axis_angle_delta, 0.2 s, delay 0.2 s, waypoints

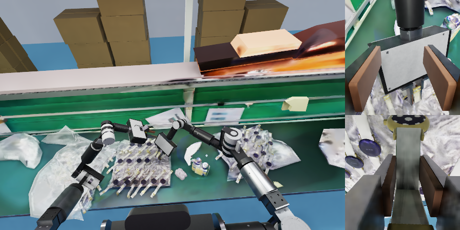R 532 40 95, -23 47 -86, -74 -65 -16, 17. L 563 47 310, 20 -75 -63, -97 -26 0, 34. Camera -58 -39 1146, 68 -3 -73, -7 -100 -2

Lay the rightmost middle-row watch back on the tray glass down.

right position: -1.0 1.6 -1.8; rotation: 0.30 0.94 -0.16 0.3; gripper: 1.1
left position: 0.0 0.0 0.0; gripper: 3.4
